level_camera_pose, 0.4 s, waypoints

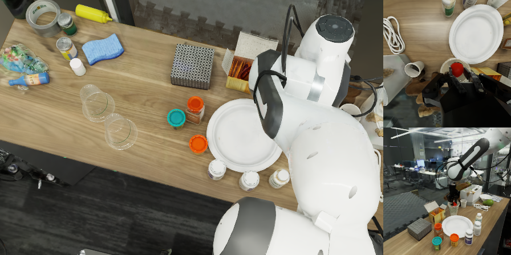R 260 965 379, 0 100 -2, -96 1 28, 36. Camera 1082, 0 96 30, 100 0 0
R565741345500600498404501528036

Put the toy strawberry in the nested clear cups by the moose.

R566746346500600499403500526000
